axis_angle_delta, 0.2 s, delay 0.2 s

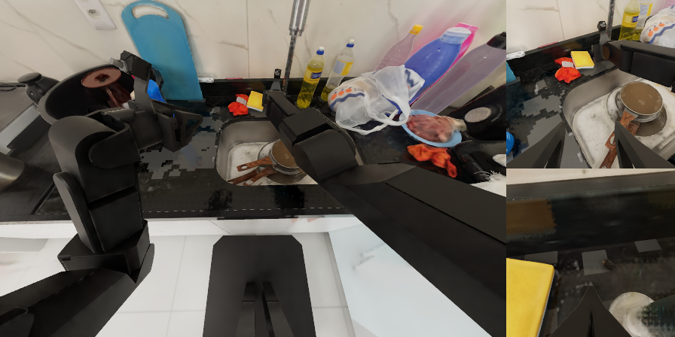R 845 -78 24, 83 -11 -55, -14 -99 -1, 0. L 480 165 233, 80 -45 -40, -50 -87 -1, 45. Base. Camera 217 23 451, 50 0 -87, -1 -100 -1

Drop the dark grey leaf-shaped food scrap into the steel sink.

right position: -1.4 0.7 -0.9; rotation: 0.64 0.69 -0.34 2.3
left position: 0.0 0.0 0.0; rotation: 0.59 -0.70 -0.41 0.1; gripper: 4.5
base: 0.0 0.0 0.0
